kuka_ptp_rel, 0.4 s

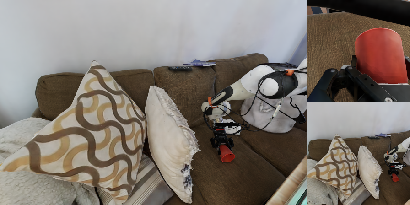R joints -11 90 -2 -62 14 90 0, 370 -31 58, -81 39 -44, 41 91 5, 71. Camera 138 671 791, 69 -45 -56, -51 -86 6

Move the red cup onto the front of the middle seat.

PTP_REL {A1 -0.03, A2 -0.07, A3 0.05, A4 -0.12, A5 0.00, A6 0.12, A7 -0.16}
GRIP(36.9)
